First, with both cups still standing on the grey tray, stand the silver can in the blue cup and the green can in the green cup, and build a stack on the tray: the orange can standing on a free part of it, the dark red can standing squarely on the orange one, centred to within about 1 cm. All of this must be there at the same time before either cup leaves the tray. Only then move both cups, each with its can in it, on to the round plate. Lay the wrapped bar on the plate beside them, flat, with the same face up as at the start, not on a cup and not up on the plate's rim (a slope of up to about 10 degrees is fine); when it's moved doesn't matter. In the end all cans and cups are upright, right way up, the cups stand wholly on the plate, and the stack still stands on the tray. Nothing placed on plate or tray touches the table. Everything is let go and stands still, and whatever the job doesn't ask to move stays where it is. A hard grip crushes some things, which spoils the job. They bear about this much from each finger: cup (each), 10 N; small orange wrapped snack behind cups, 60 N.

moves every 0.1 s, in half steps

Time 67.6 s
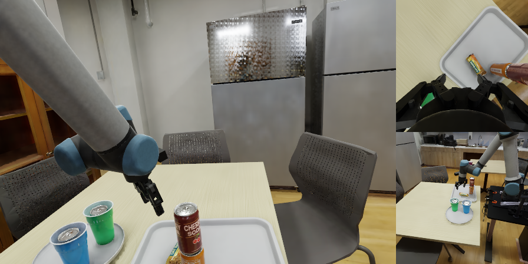C514 R458591399515598512563500422085

R576532453482420520500
R574542455479422517500
R560554465480436511500
R544556474483448508500
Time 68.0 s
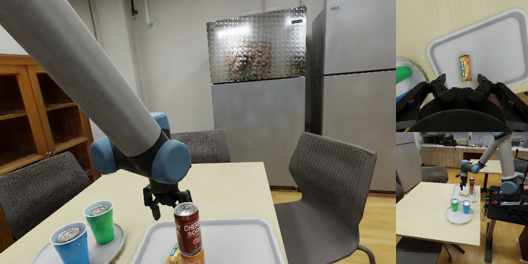C514 R470600392501600503591500459085

R524548487491472504500
R515534493497486503500
R508516500
R506504501
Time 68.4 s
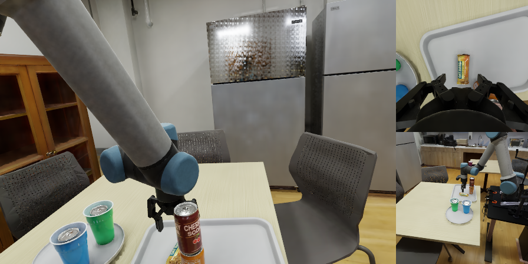C514 R471606391499600500595501468085

R506498501
R506498499
R506498499
R506498499
R504498501
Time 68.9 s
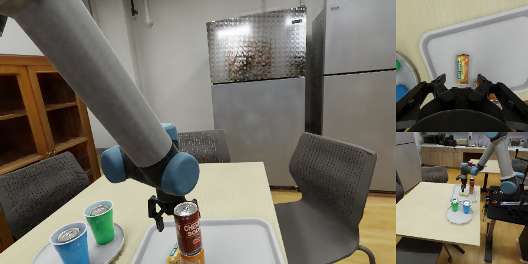C514 R472606391499600500595501468085

hold
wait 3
R502508498500502500483
R502518498500502498483
R503544495500504500483
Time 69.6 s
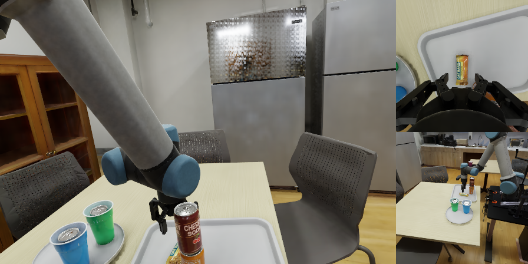C514 R473608391500600500594500467069

R503562493
R500568492
R497560495
R497544497
